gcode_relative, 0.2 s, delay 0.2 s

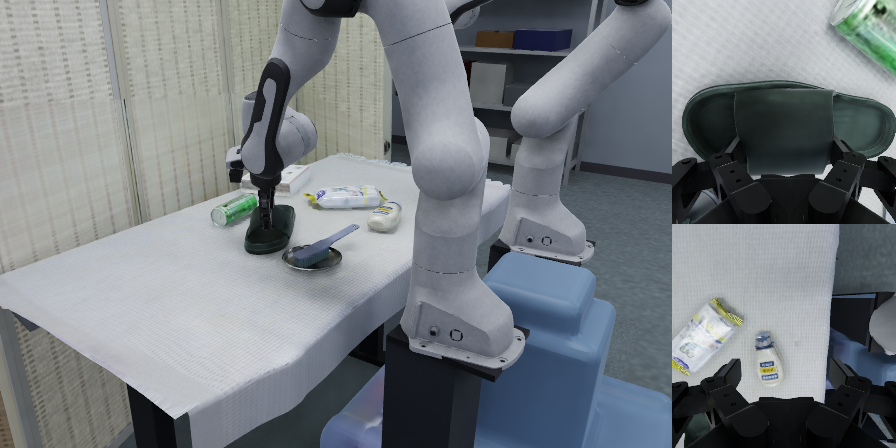R 323 -253 296, -4 0 -100, -100 -1 4, 85. L 535 126 67, 17 -22 -96, 57 -77 28, 78. Camera -375 1088 573, 55 -75 -37, -81 -59 0

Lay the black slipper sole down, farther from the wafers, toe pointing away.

T2 G91 G1 X-0.3 Y0.1 Z7.6 A1.5 B0.8 C0.0 S37.9
